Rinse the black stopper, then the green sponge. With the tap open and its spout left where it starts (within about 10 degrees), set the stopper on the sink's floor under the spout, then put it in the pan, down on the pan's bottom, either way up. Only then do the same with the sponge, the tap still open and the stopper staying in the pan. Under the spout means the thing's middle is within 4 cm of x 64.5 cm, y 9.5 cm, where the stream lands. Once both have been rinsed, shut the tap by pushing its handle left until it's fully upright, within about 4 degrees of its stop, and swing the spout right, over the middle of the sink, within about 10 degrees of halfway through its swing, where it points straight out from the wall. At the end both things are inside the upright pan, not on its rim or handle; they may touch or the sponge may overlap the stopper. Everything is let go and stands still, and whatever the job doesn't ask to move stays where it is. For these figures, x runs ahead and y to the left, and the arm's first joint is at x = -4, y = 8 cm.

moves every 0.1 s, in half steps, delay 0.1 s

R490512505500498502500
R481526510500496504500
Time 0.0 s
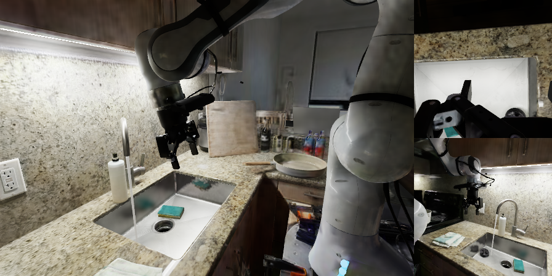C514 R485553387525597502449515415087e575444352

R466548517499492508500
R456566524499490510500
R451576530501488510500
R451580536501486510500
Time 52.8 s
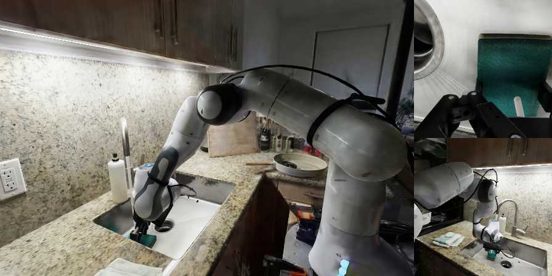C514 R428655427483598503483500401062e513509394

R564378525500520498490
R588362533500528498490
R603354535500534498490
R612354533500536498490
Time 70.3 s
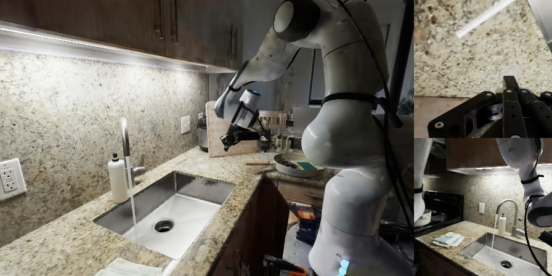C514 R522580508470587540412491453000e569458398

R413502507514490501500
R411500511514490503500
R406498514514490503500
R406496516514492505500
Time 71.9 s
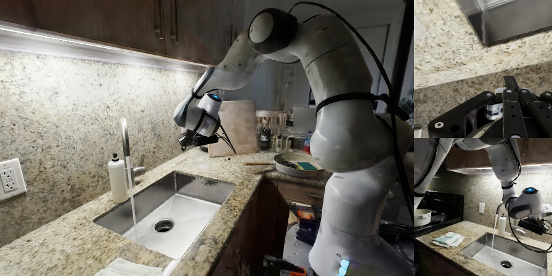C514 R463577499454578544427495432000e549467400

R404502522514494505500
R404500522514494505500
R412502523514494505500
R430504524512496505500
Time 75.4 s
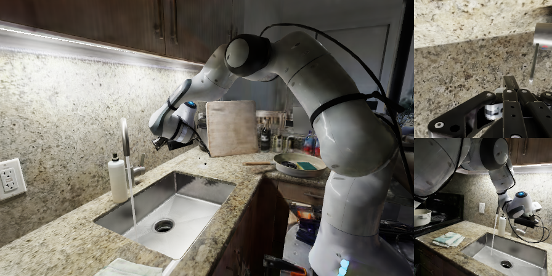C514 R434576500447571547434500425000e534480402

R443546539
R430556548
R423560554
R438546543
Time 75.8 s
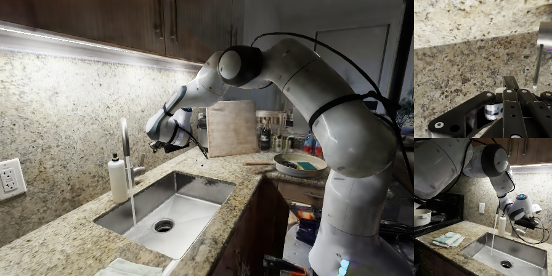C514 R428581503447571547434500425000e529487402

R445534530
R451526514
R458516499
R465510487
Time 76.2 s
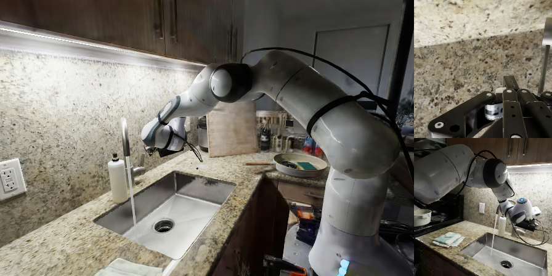C514 R422586506447570547434501425000e524496403

R472506480
R478506478
R487506485
R485506483
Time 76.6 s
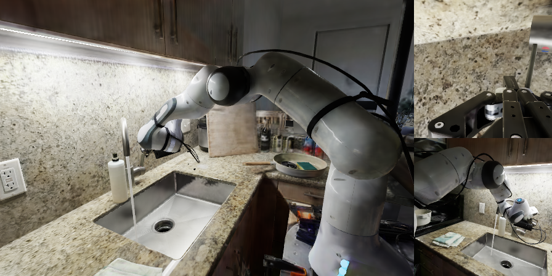C514 R418586504447570548434501425000e522497401

R484506477
R480506472
R480506470
R479506466
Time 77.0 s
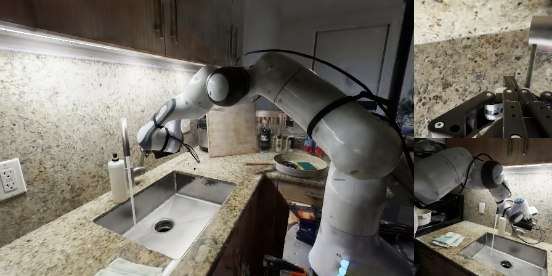C514 R418586503447570548434501425000e521497400

R479506464
R479504464
R483504468
R484504473
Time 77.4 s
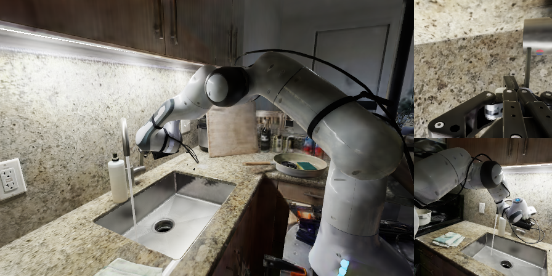C514 R417586502447570548434501425000e521497399

R488504475
R488504477
R490504477
R490504477
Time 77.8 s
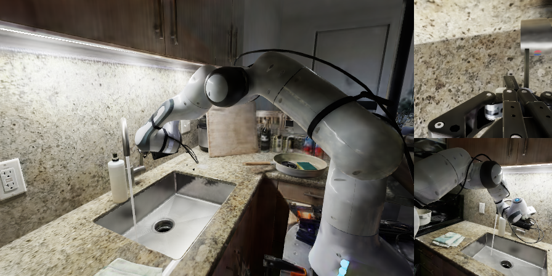C514 R416586501447570548434501425000e520497399

R490504479
R493502483
R497502490
R500500494
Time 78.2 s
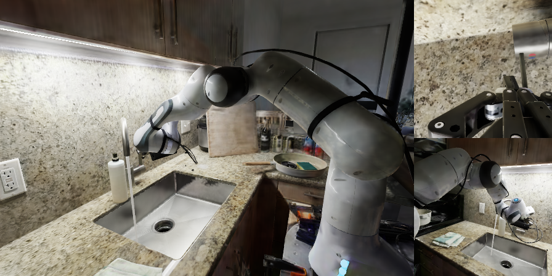C514 R415587499447570547434501425000e520497398

R500500494
R500500494
R500500494
R499500494
R498500496
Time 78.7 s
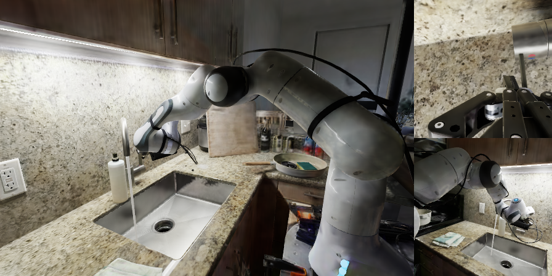C514 R415587499447571547434500425000e520497398

R498500496
R498500496
R498500496
R496500498
R505496510
R514494521
R530486523
R546478522
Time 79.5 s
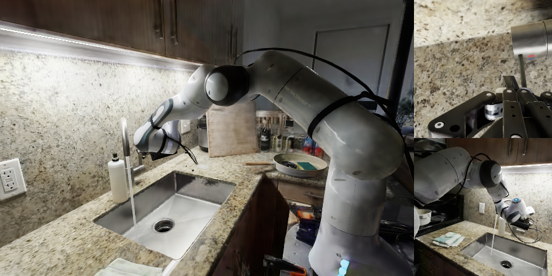C514 R415587499447571546434499425000e521496399

R565464509
R582454499
R594450486506500497500
R598448476506500497500
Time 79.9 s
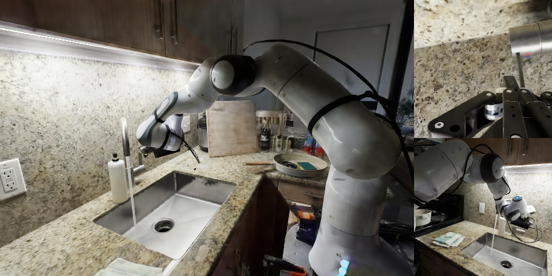C514 R421582495445571544435497424000e526488399

R593452464506500497500
R590454457506498497500
R580458450506496497500
R574462450506496497500
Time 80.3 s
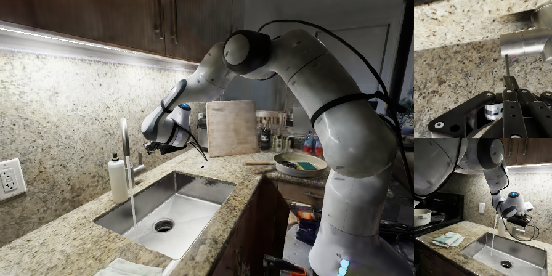C514 R428576484444571543437497423000e534476397

R570464450506496497500
R566464451508496497500
R564462455508496497540
R562460457508496499540
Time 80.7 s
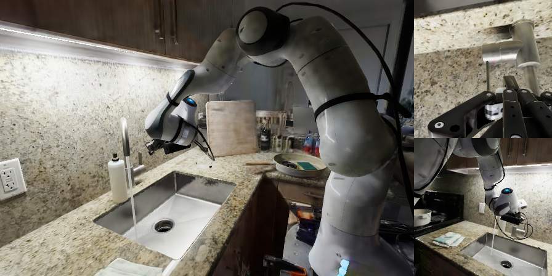C514 R433573472443572540439497420002e540468393

R558460459508496499540
R558458459508496499540
R552458458508496501540
R546458458506496500540
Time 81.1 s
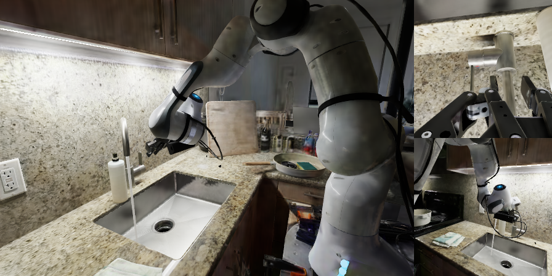C514 R438568457442572538444499417042e546460387

R534458457506498502540
R526458458504500502536
R510460457504500504526
R498460456504500504517
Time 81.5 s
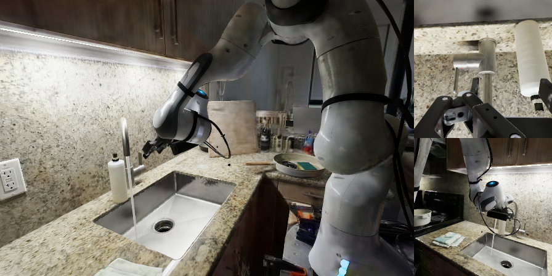C514 R441566446441573535449500414076e550456381

R484464456503500506507
R476464456503502506500
R464466469503504506500
R455466480503504506500
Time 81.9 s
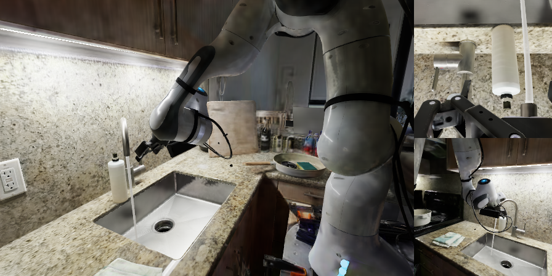C514 R438564432440573532453500412087e551453374

R447468512505502506500
R440472541505504506500
R449476564506504504500
R452486574504504502500
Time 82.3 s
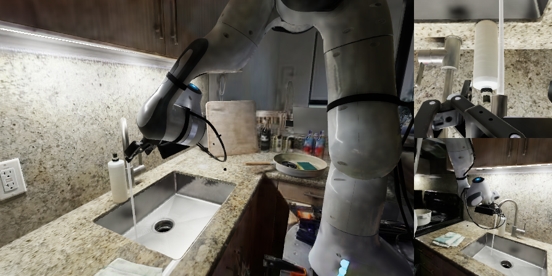C514 R433561425438572532454499411087e549453369

R452492574504504502500
R454496572504504502500
R456498569504504502500
R463498563504504502500
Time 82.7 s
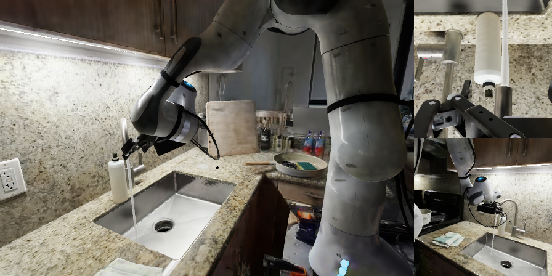C514 R429560428439572532454500411087e546454369

R465496561504506504500
R465496561504506504500
R465494563504504502500
R467496563504504502500
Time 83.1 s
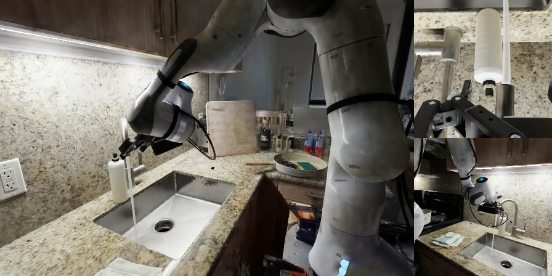C514 R427560429438572532453499412087e544455369

R471494560504504502500
R475496556504504502500
R479496554504504502500
R482496553504504502500
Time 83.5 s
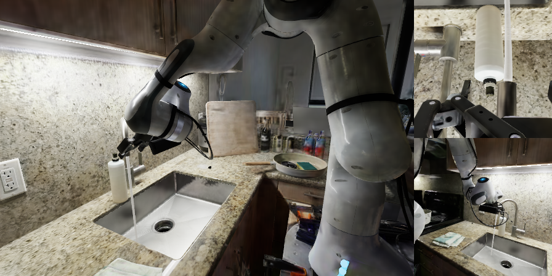C514 R425560430438572532453499412087e543456370

R482496553504504502500
R482496553504504502500
R482494547
R485494533
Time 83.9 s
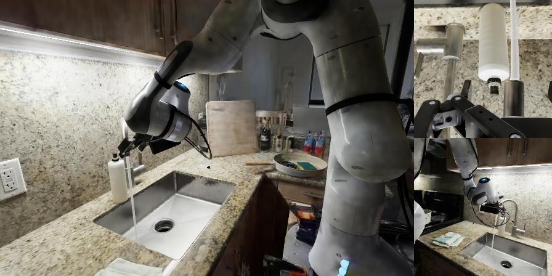C514 R425560434439572533453500412087e542456371

R489494517
R494494505
R498494500
R502496498
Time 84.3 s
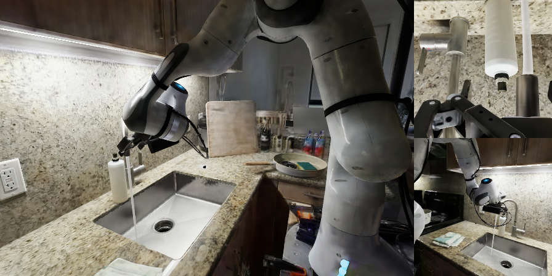C514 R422560437438571534452500412087e540458372

R504498496
R504498496
R504498496
R504498496
R504498496
R504498496
R504498496
R504498496
R516498505
R527498514500502500500
R544498530500504500500
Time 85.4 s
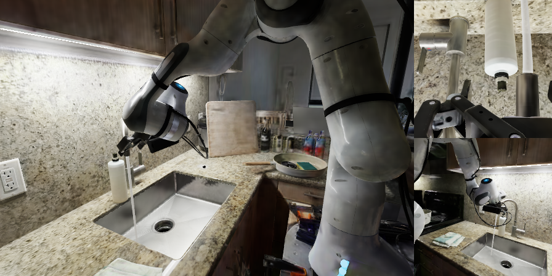C514 R423560437438571534452499412087e541458373

R555496543502506500500
R562494547504508500500
R566494550504510500500
R569494558506512500500
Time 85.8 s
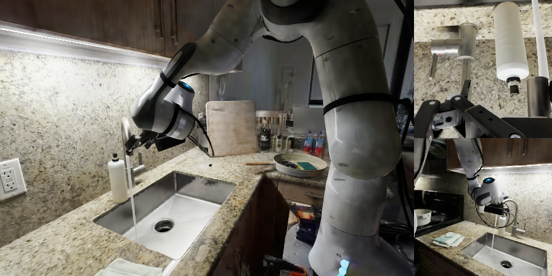C514 R429560441439572534450498414087e545456375

R569492562506514500500
R567492564504514502500
R563492561504516502500
R559492563502516504500
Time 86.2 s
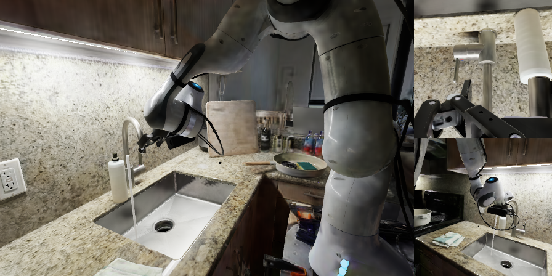C514 R440561450442572538445500416087e549455377

R555490563502518504500
R549490562502516504500
R545490564502516504500
R540478546502514504500
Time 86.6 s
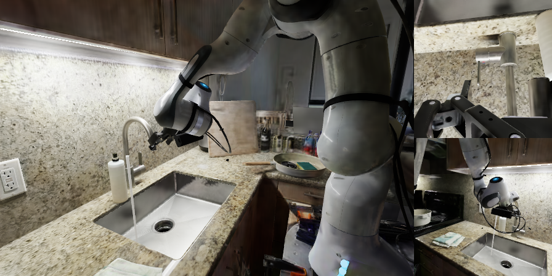C514 R448561459445572542440501420087e552454378

R538468527502512504500
R545438496502508504500
R555414470502506504500
R562402457500504504500
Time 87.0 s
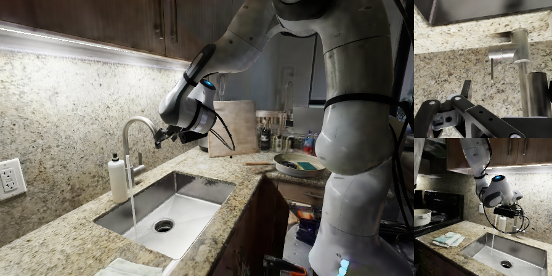C514 R453555461446571545437501422087e556452375

R567404447
R556426452
R543446461
R526470474
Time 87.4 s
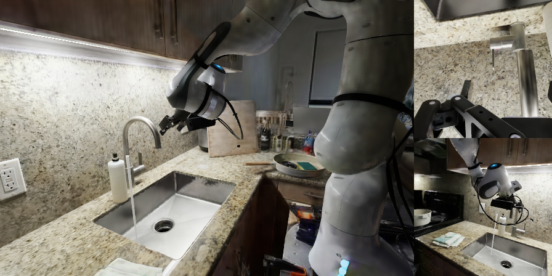C514 R460543455446571545436500423087e564447364

R515486487
R508496497
R504500500
hold
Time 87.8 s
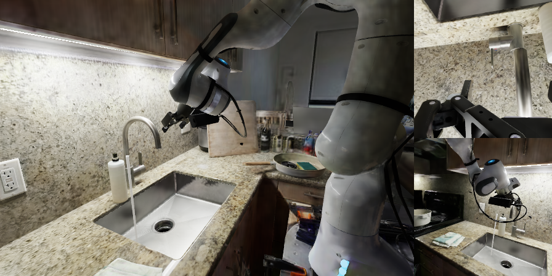C514 R462542453446571545436500423087e567446360

hold
R498496500
R498496500
R498496500
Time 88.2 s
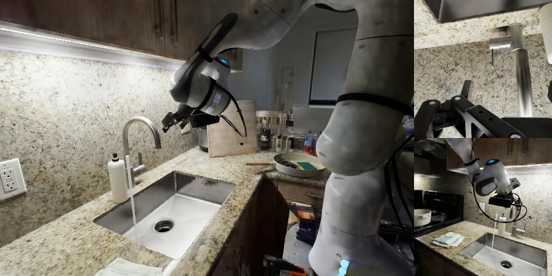C514 R462542453446571545436500423087e567446360

hold
hold
hold
hold
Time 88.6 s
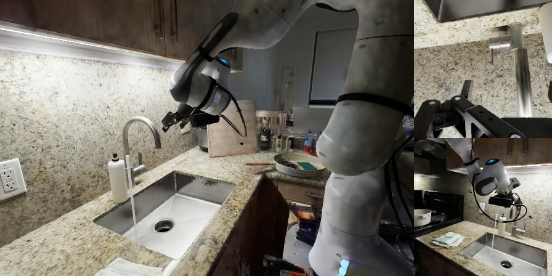C514 R462541453446571545436500423087e567446359

hold
hold
hold
hold
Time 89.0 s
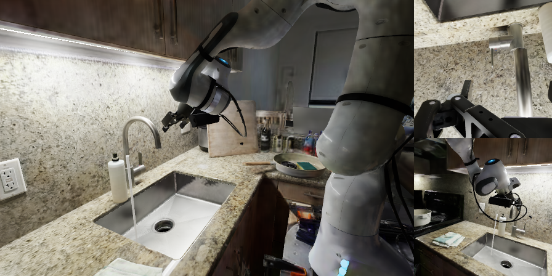C514 R462541453446571545436500423087e567446359

hold
hold
hold
hold
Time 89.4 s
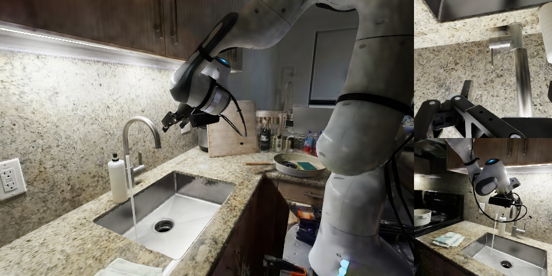C514 R462541453446571545436500423087e567446359

done
